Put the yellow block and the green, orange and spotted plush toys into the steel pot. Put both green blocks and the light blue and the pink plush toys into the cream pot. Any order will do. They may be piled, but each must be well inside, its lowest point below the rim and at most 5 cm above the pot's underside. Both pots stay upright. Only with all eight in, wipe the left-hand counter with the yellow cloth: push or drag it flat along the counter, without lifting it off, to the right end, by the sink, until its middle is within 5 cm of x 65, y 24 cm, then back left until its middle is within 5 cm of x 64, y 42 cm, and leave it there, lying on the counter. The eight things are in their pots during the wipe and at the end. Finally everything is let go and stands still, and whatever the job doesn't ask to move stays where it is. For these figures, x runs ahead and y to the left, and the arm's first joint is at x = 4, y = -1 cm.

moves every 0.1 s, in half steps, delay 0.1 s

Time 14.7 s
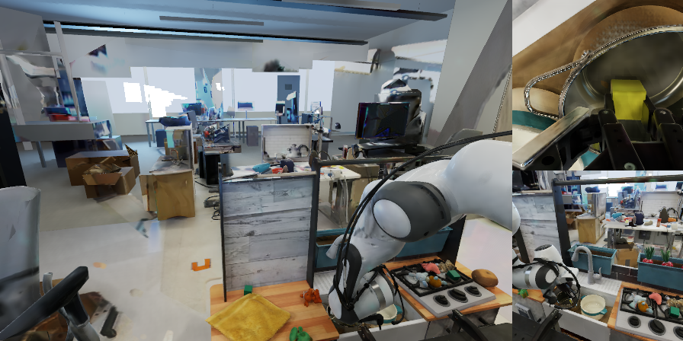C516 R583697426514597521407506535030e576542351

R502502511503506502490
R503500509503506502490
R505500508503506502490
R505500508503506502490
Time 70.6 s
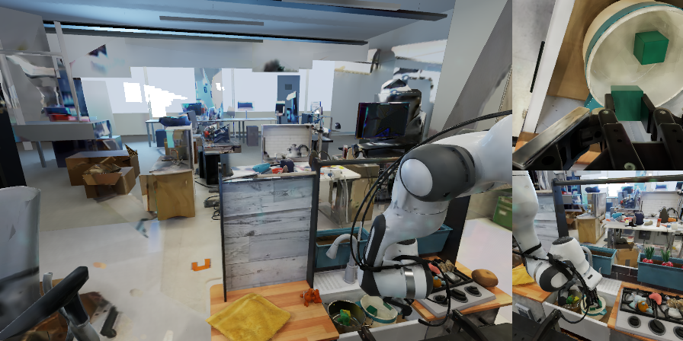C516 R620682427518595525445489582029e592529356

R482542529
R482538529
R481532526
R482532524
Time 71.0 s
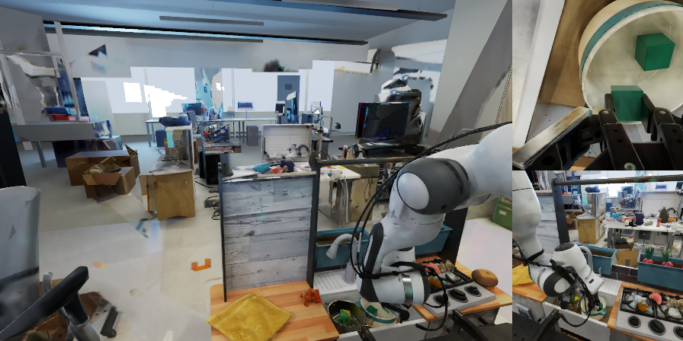C516 R621687429519595526444488582029e592535357

R483534522
R484534521498502506490
R484536521498502506490
R484530518498502506490
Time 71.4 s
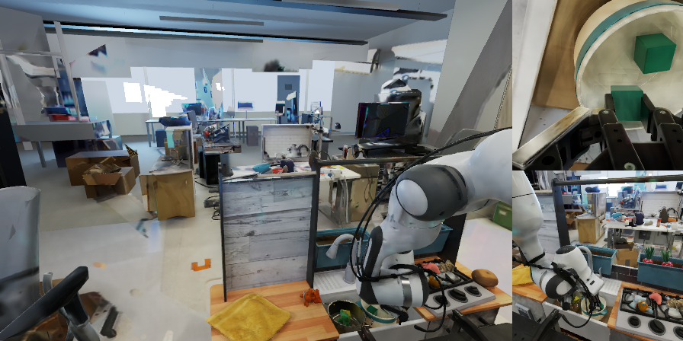C516 R621689430519594527444488582029e592538357

R483526515498502506490
R480522513498502506490
R480518513497504508490
R480516513497504508490
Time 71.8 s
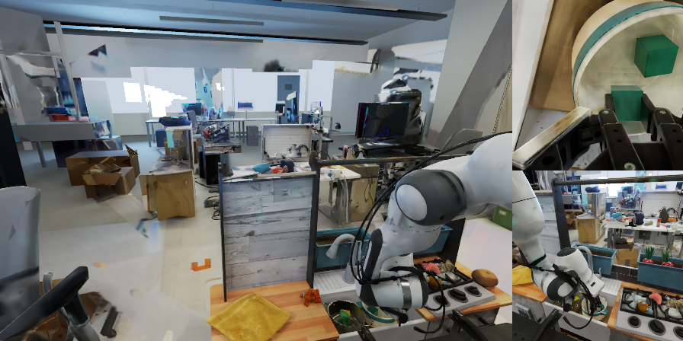C516 R621691431519594527444488582029e592540357

R479514510497502508490
R480514509498502506490
R482512505
R489508502
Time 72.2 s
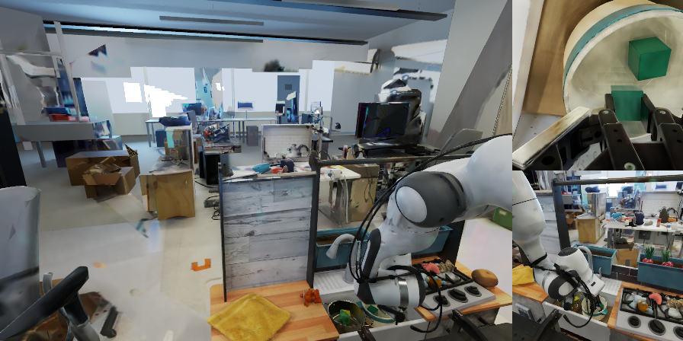C516 R620692433518595527446487583029e592541357

R496504500
hold
hold
hold
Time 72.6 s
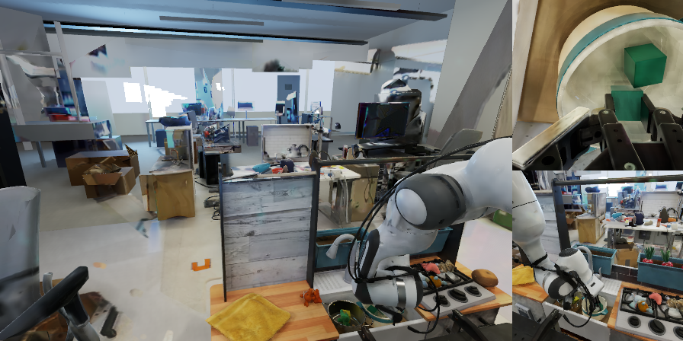C516 R619693433517595526446486583029e592542357

hold
R498496499
R498496499
R498496499
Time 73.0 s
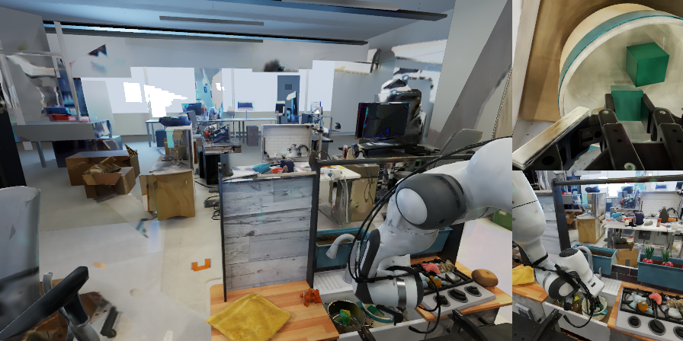C516 R619693433517595526445487583029e593542357

R498496499
R498496499
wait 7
R500500496
R500500496498500499514
R500500496498500499511
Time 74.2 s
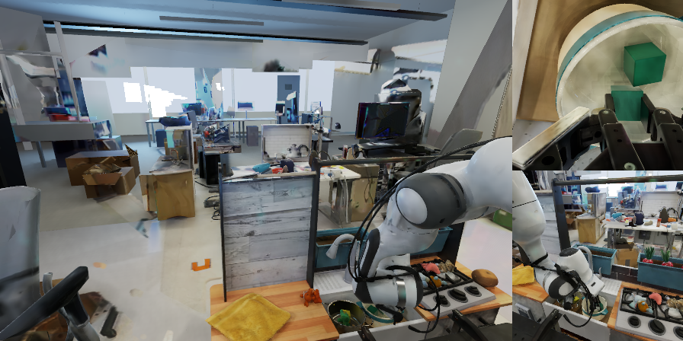C516 R619693433516595527445486583029e593542357

R500500496498500499511
R500500496
R502500497
R504498498
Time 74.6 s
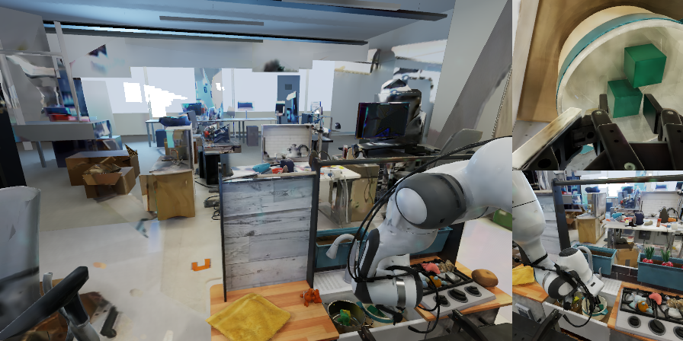C516 R618693433516595526445487583040e592542357

R503498499
R504498500
hold
hold
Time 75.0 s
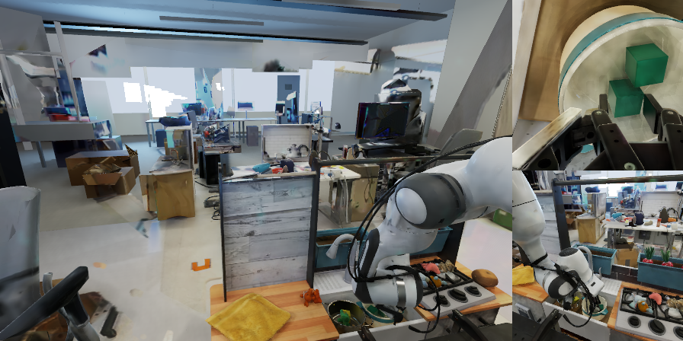C516 R619693433517595526445487583040e592542357

hold
R495478492
R490454486
R489414481500498500500
R486380477500494500500
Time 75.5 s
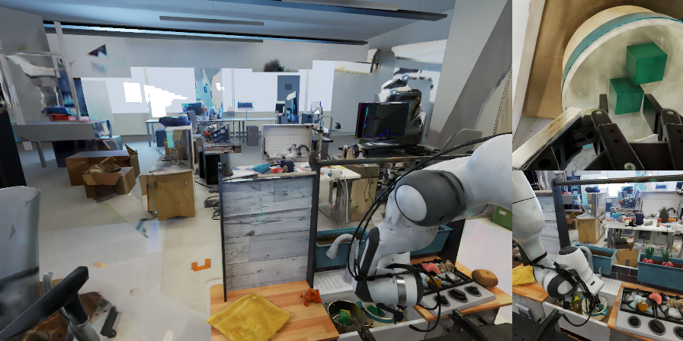C516 R618690432517595525445488583040e592538357

R498352484497486501500
R509338489494478501500
R528336497490470501500
R544342502487466501500
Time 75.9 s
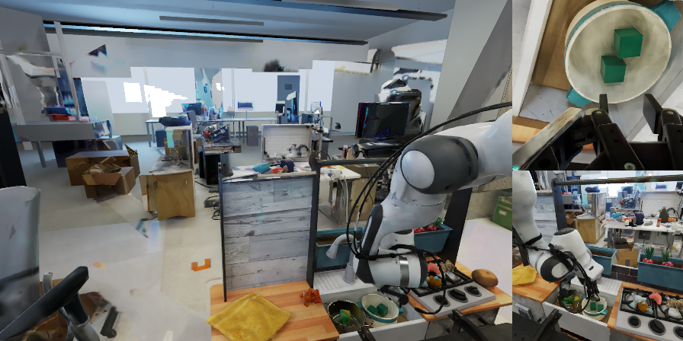C516 R618669432516595525439489579040e593520354

R562374511487466501500
R574406519490468501500
R581434526490470501500
R585462534493472500521
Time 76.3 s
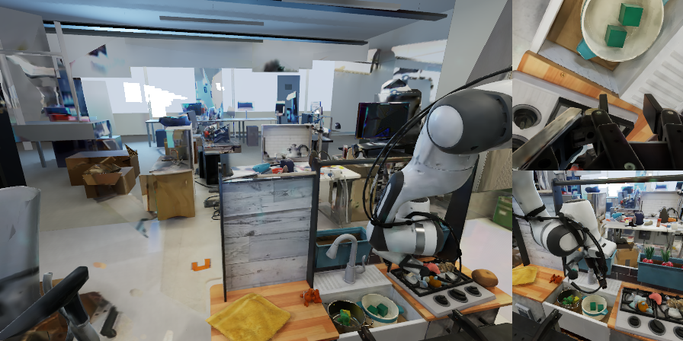C516 R628651434512597521429493570040e600505350

R586480544493472500521
R586490555496474500517
R561498553497480501507
R565500558500480500500
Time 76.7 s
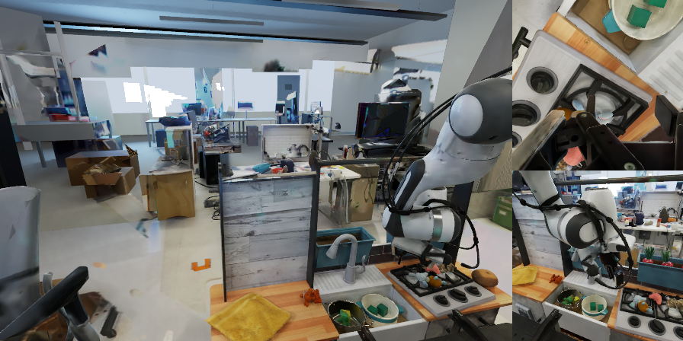C516 R640647436510598518422497562061e609502350

R569502563498478499500
R583504567498476499500
R570508562500482500500
R578510564500482500500
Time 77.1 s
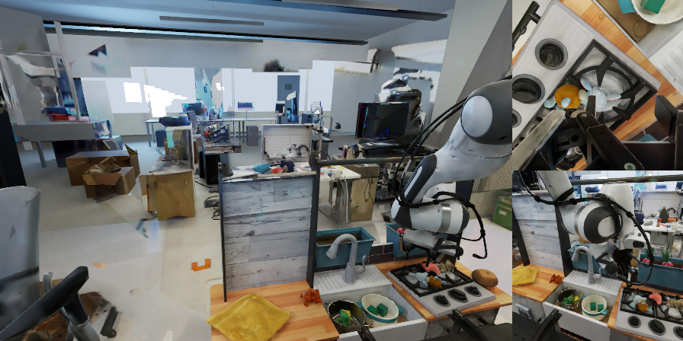C516 R649645440508598516417497556061e616504350

R582512565498480499500
R590512570497478498500
R574512562499482497500
R574516562501482498500
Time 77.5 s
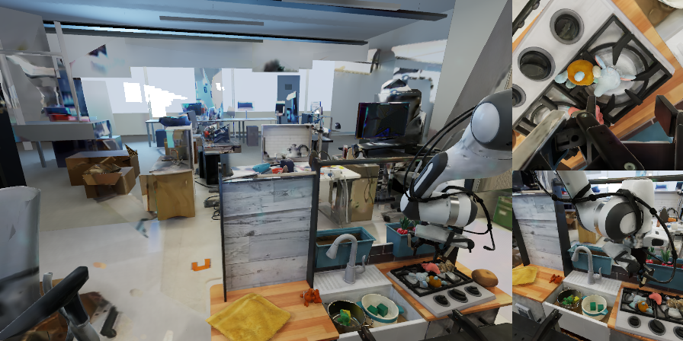C516 R659644445506599513413498549061e622507351

R568520558501484498500
R567522555499484497500
R565520554500486496500
R559520550502486497500
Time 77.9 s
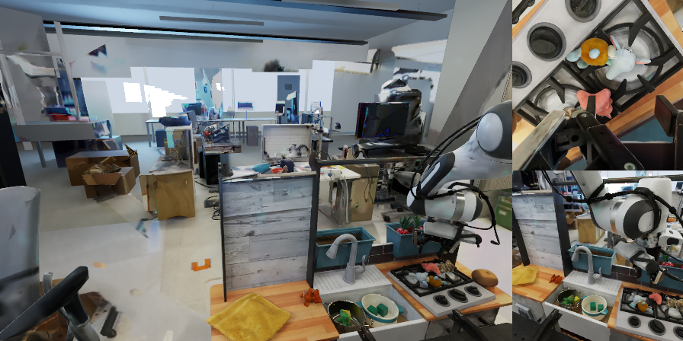C516 R666644449505599512410499544061e626512352

R546520544502490497500
R542520539502492497500
R539520535502492497500
R539518535502492497500
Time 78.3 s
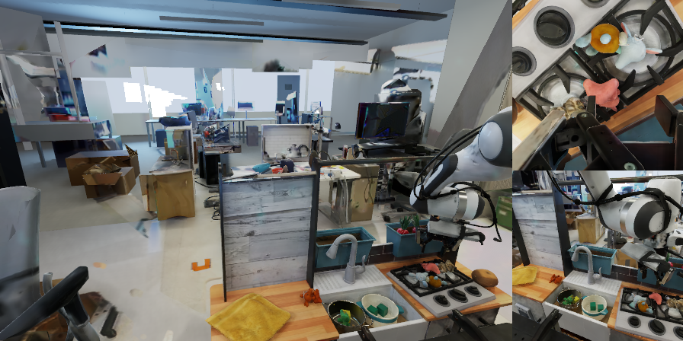C516 R669645451504599511409499541061e629515353

R540518533502492497500
R542518531502494497500
R542520531504494498500
R537518528504494498500
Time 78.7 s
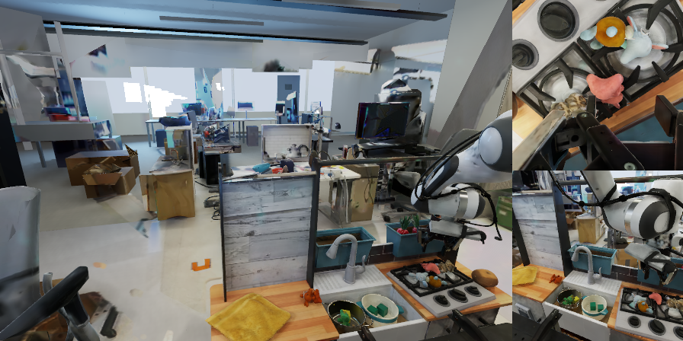C516 R671645452504599511408500539061e630518353

R532518528504496498500
R527516525504496498500
R525514523503496495500
R524512522503496495500
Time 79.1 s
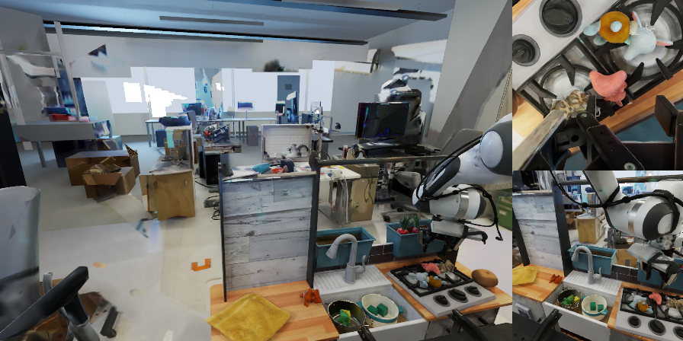C516 R672646453504599511408499538061e631520354

R523512520
R521510519
R519506519
R512498518
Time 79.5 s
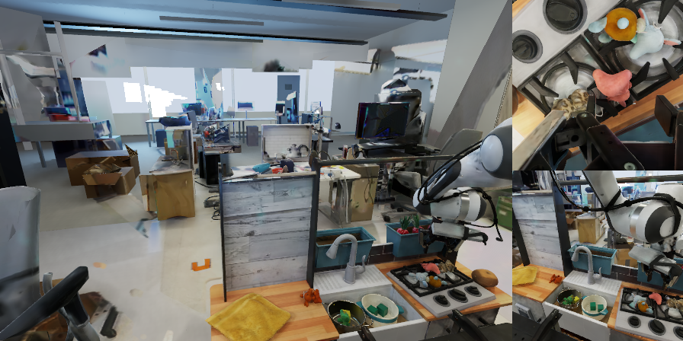C516 R675648454505599511407500536061e632522354

R503494514
R497494508
R494494501
R497498498
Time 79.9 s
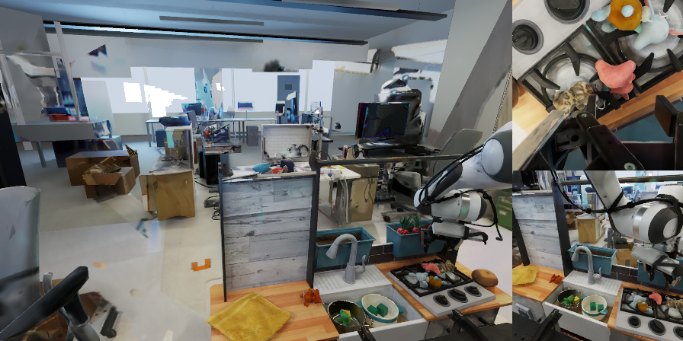C516 R676648456505599513407500536061e633524354

R498498496
R499498494
R499498494
R499498494
R499498494
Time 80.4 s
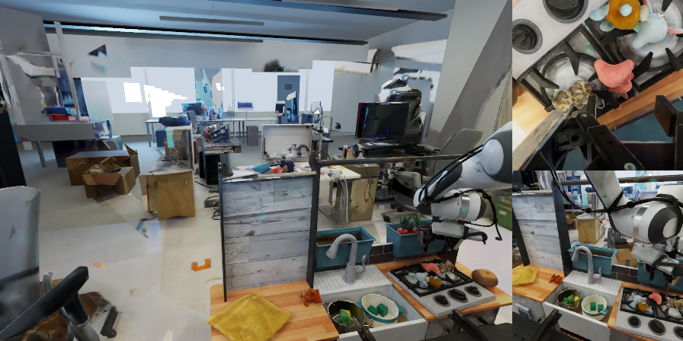C516 R676648456505599513407500536061e633524354

R499498494
R499498494
R500498496
R500498496
R500498496
R500498496
R501496498
